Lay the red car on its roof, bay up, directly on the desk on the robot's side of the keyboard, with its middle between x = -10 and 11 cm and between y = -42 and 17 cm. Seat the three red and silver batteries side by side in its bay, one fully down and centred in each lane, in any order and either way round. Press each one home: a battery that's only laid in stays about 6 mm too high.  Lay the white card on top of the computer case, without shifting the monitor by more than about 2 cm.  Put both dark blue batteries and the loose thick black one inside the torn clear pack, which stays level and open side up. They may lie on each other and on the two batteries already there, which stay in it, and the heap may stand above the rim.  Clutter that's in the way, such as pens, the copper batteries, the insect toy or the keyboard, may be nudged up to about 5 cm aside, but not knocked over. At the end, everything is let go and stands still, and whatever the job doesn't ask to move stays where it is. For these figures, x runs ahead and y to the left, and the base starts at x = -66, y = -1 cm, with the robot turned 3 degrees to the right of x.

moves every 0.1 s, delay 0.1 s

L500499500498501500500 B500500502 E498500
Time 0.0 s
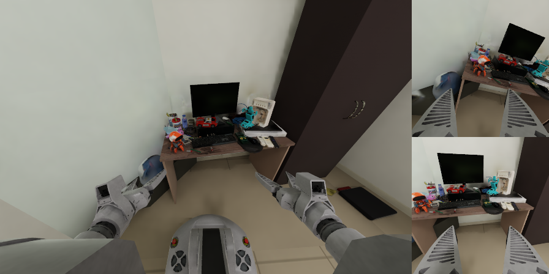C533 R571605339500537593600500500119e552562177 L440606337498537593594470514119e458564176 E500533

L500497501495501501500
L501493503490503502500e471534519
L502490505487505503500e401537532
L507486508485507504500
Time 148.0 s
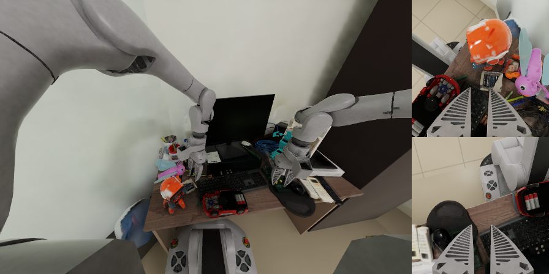C532 R585624339500600500402500519039e629511277 L481625350487598488434500575038e465483315 E500533

hold
hold
hold
hold
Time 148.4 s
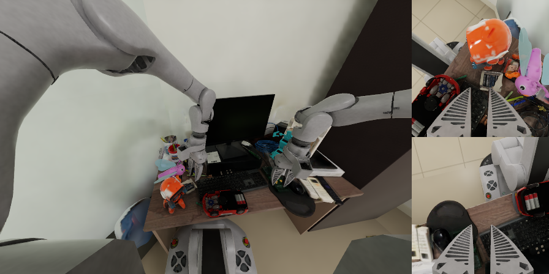C532 R585624339500600500402500519039e629511277 L481625350487598488434500575038e465483315 E500533

hold
hold
hold
hold
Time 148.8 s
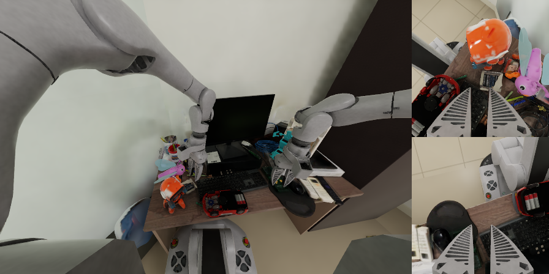C532 R585624339500600500402500519039e629511277 L481625350487598488434500575038e465483315 E500533

done
